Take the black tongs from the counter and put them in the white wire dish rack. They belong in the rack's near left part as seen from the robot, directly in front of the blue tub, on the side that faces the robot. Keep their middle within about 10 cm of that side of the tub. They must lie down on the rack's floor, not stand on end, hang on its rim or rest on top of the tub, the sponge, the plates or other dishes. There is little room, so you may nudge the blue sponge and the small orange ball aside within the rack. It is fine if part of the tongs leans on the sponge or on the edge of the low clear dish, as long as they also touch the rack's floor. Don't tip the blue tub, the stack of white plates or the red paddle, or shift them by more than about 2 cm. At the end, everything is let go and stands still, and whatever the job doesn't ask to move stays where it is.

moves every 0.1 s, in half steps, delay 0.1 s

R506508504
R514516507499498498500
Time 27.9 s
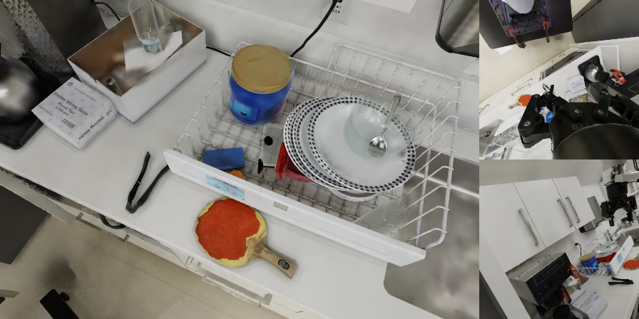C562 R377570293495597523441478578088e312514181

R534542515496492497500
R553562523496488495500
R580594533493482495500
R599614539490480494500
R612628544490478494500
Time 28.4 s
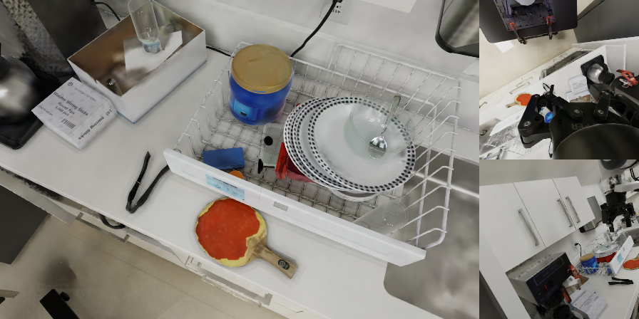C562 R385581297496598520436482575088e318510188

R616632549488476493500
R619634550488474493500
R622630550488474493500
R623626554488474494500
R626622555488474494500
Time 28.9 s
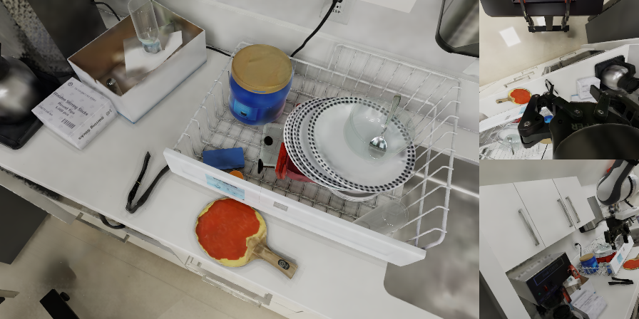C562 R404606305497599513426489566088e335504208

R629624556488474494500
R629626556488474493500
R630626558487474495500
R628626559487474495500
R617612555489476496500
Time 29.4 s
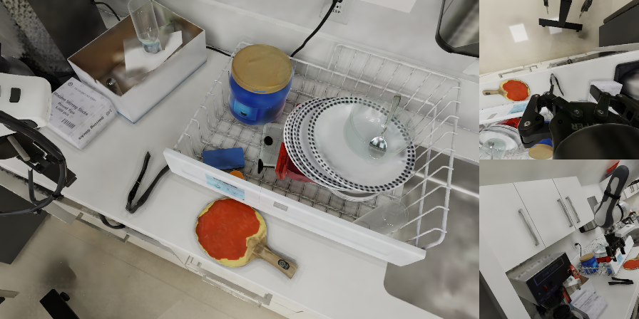C562 R423630313498600505417496555088e354507231

R608600550491478495500
R585572539494482496500
R567548530496486495500
R547520520498490496500
R533502513500492496500
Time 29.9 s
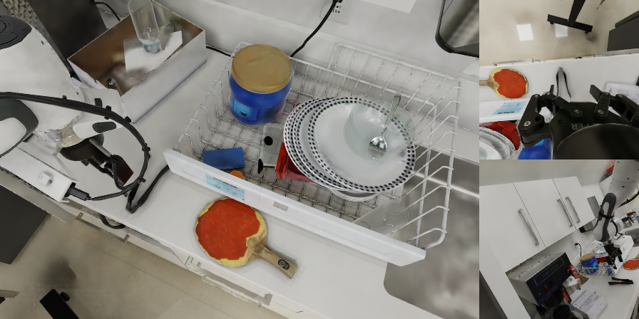C562 R436645319498600499412498548088e367515246

R523492507500494496500
R519490502500496496500
R515492499
R513494498
R512494497
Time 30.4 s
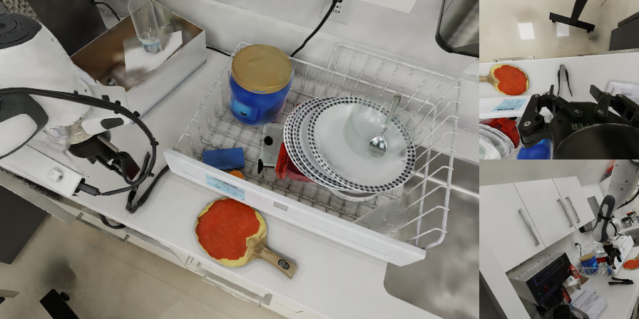C562 R437645321499600500412500547088e368517247

R508496498
R504498498
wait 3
R500510500
R500518500
R503546501500498500495
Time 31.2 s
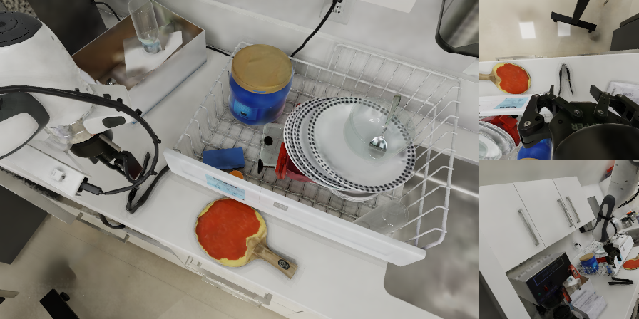C562 R438645320500600499411500546088e369518248

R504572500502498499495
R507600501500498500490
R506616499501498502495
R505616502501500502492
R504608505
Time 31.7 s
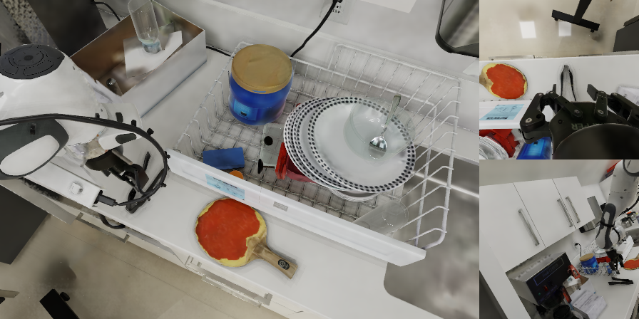C562 R440660319500600499410501544078e374523252

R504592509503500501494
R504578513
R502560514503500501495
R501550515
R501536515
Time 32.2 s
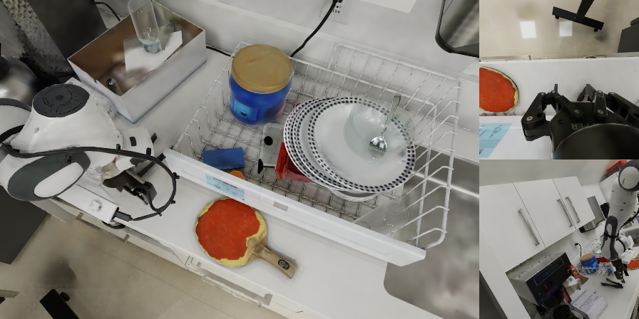C562 R440675319501600498410501544069e379530258

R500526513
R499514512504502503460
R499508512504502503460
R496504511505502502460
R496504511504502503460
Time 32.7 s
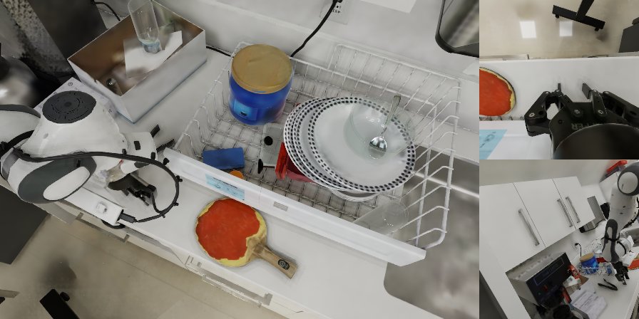C562 R441678319501600498410501544047e380533259

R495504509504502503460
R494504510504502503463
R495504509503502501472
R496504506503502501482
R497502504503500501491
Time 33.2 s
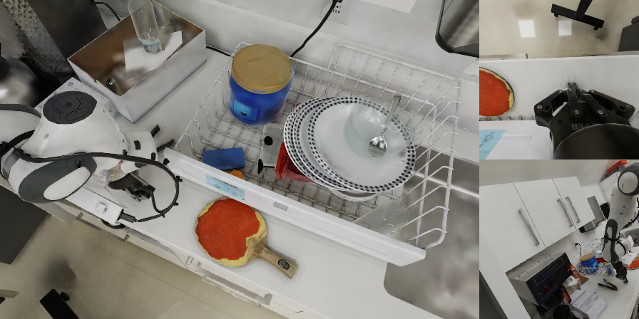C562 R440678320500600499410500544000e381533259

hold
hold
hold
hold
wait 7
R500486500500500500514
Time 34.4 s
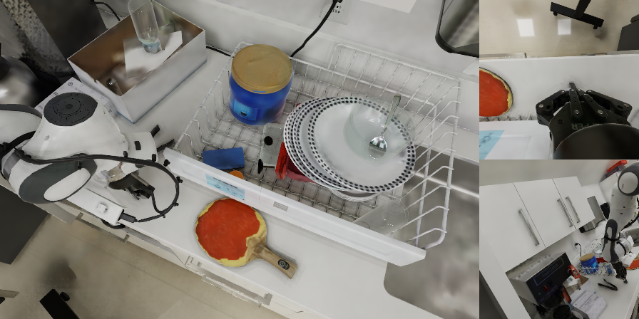C562 R440678320500600500410500544000e381533259

R500474500500500500506
R500438504500500500523
R498402505498500501515
R498358514498500501540
R494326520496500502535
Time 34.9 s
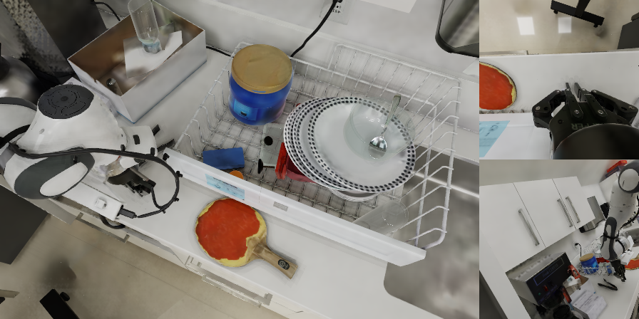C562 R442670323501600502410500544027e379529257

R500322547495500503540
R503332572495502503540
R510372591494502501540
R514412600492504502532
R514454580492506502525
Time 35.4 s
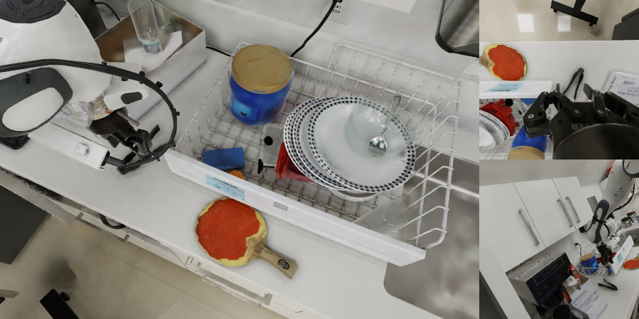C562 R444640337500600504409499542072e373523253

R516484561491506500516
R515504535491506500507
R510510515491506500500
R506506504491508500500
R504500498491508500500
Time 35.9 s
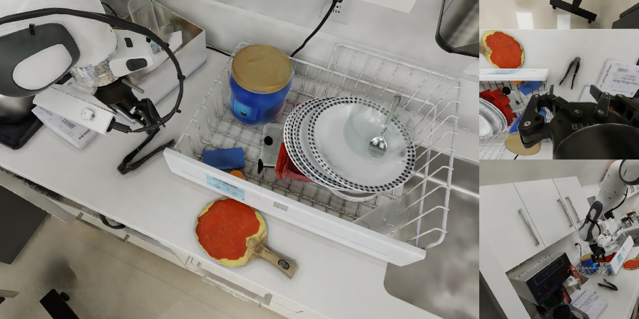C562 R445638345500600504409498542088e374526257

R501498497491506500500
R500496496491506500500
R501498497493504499500
R502500499495504498500
R504502498
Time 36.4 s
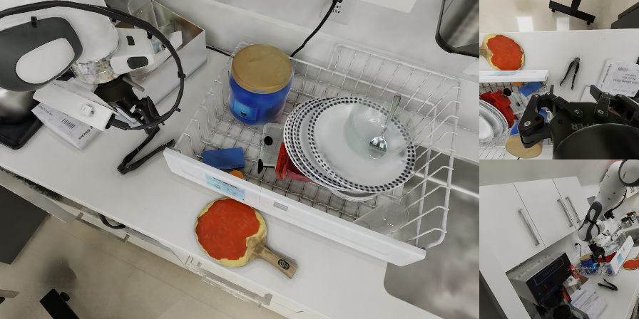C562 R445637345499600501410499544088e375527258

R503502496
R503502496
hold
hold
hold
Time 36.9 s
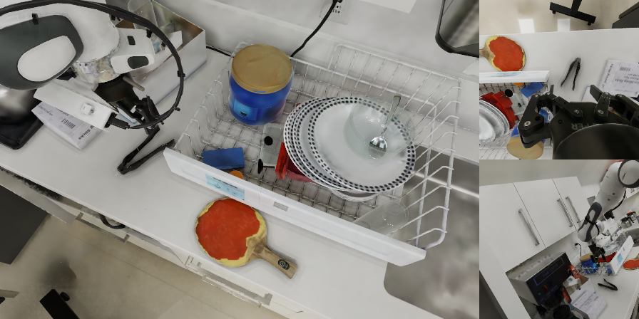C562 R446638344500600500411500545088e375528258

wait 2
R496510500500504500500
R491522500500508500500
R476554500500520500495
R463584502500532500495
R453616503502542499491
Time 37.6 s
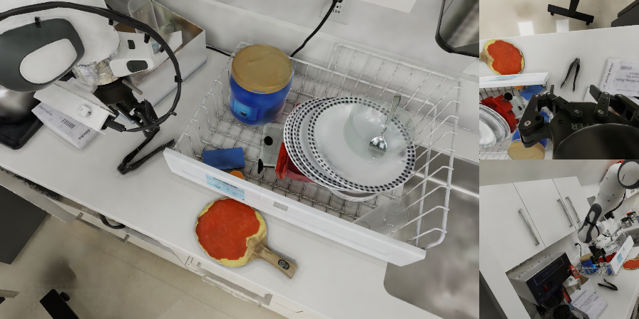C562 R443643344499600498414500552083e375529260

R445634506504548498495
R451634504505544497492
R457626503506538499500
R472606502506528499494
R485592501506520499500
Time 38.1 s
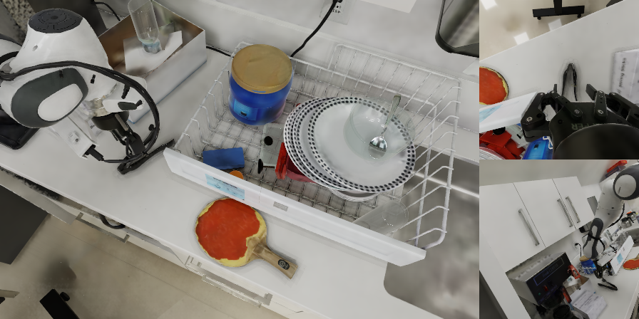C562 R434667345500600497429502571073e375536267

R496574502506512499500
R499562503506508499500
R500544504506506499500
R502530508506504499500
R503516510507504501460
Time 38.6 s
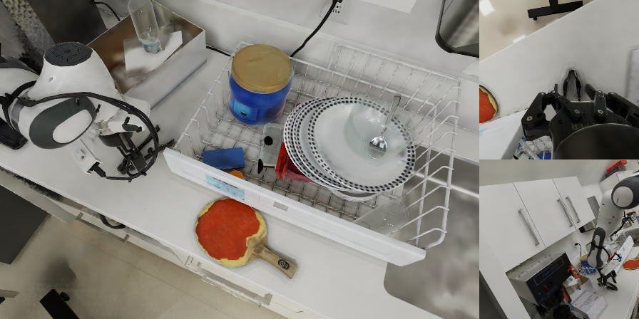C562 R433678344500600497432502573071e376541270

R503508510507504501460
R503504510507504501460
R503504510506502499460
R502504508506502499460
R501504506506502499460
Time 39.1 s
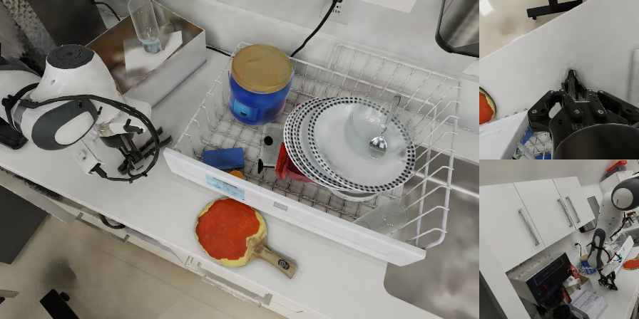C562 R434678345500600498433502574031e376542271

R499506503504502500469
R498506501503500501471
R497506499503500501471
R496506497501500502471
R496506497
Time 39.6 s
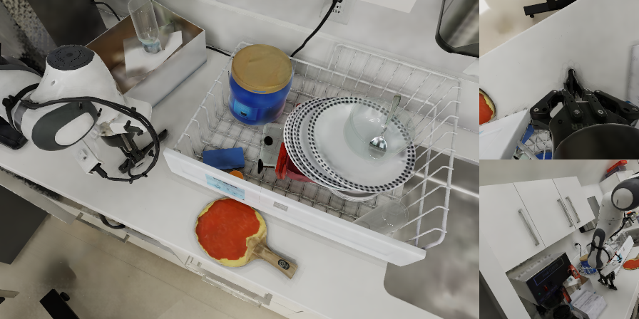C562 R434678346500600500434500575029e376541271

R496506495
R496506495
R496506495
R496506495
R496506495
R496506495
R496506495
R496506495
R496506495
R496506495
R496506495
R496496495
R496484495
R496450495
R496416495
R496366495
R493326490
R492300484496500502490
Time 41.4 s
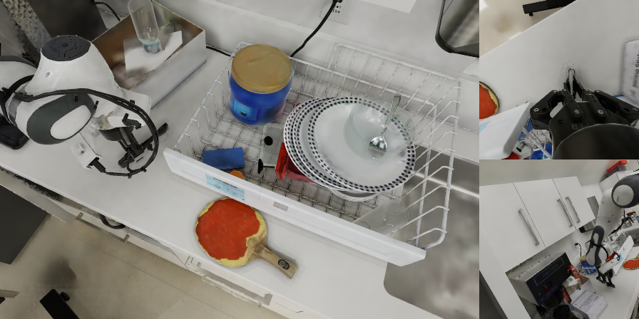C562 R436668348501600502434499575029e375537268

R492290479
R525310479500522496490
R558334481505542491490
R597390489510566489490
R621436498515580489490
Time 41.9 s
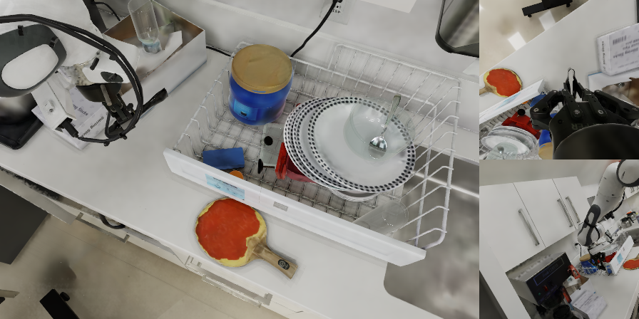C562 R444636348506600507447497585029e371527260

R637474508520588491490
R647496521524592491490
R652508530529592491490
R656510534531590492490
R643508534531580494490
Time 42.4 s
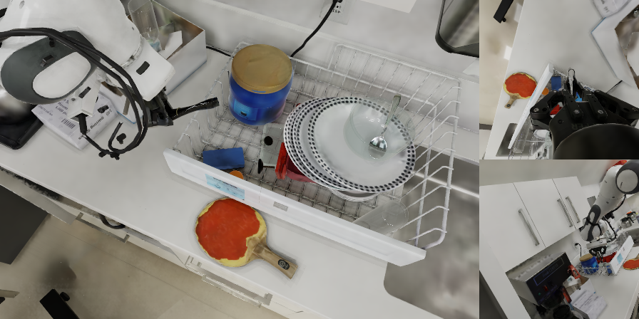C562 R470635349518597516501483599029e375531262

R629502534530572497490
R598496529521554499490
R572492525517538499490
R543488521511524499490
R524484517506514499490
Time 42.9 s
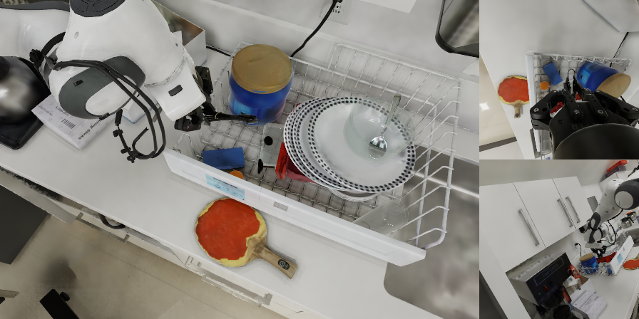C562 R486638352526594522531470590029e381541266

R515484513503508501490
R511482510
R510484506
R506486504
R504488500
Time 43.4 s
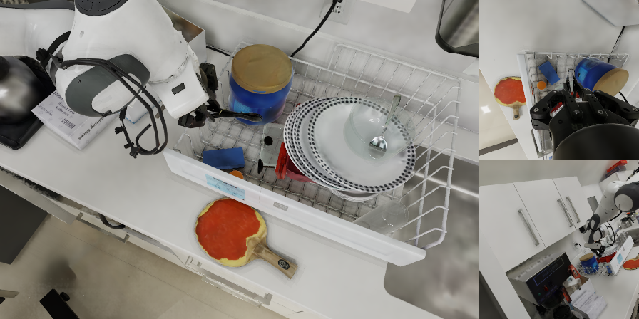C562 R488636353528593523534468589029e382542267

R501494497
R499498498
R499500498
hold
hold
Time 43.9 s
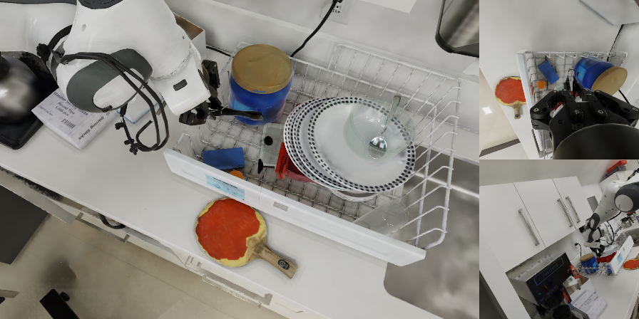C562 R488636353526594522535469588029e382543267

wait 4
R503510501
R507520505
R519552516
R530580526
R539608535
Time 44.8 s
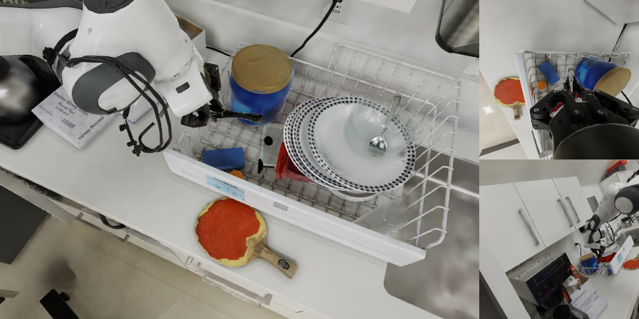C562 R489640354526594521535470589029e384548269

R547624542
R544622546
R538614546
R525596543505500497490
R515582541506500499490
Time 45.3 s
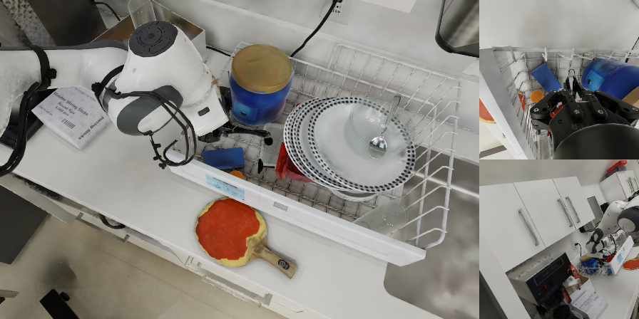C562 R495663358526594520535472589029e390567272

R509564538506500499490
R507550532506500499490
R506534526
R505522520
R505510515
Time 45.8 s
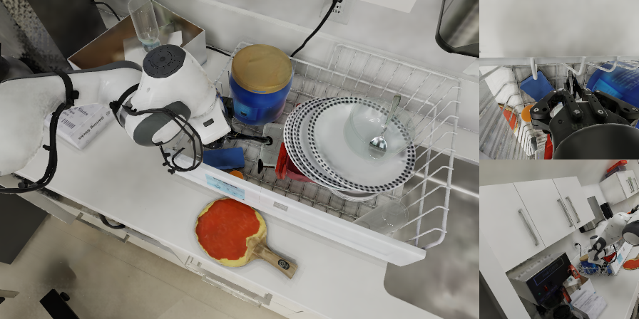C562 R496674362527594521535470589029e392579273

R503502512
R500500509
R499500507
R497502508
R497502508
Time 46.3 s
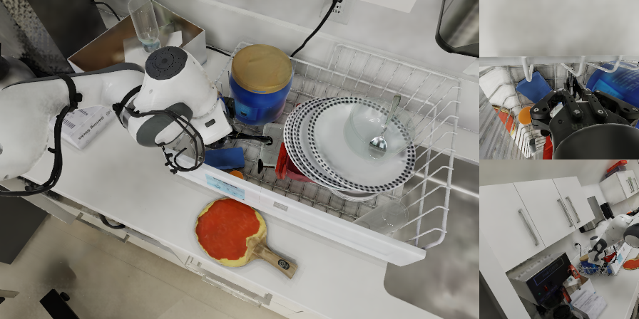C562 R496674363527594521535470589029e393582273

R496502506
R497500504
hold
hold
R498500501500498500531
